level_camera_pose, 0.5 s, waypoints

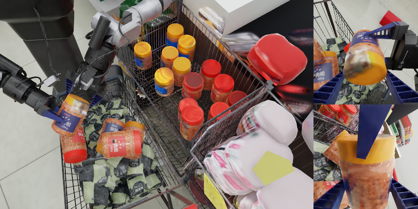R -317 853 398, 86 34 -38, 7 -82 -57, 82. L -279 819 451, -49 66 -56, -87 -33 38, 83. Camera 1142, 0 88 47, 100 1 0
R421713349586534462507418443082 L430705363451566444413467538083

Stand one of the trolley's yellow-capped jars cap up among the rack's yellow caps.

R419712350586533462506418443103 L433705362451566444413467537042
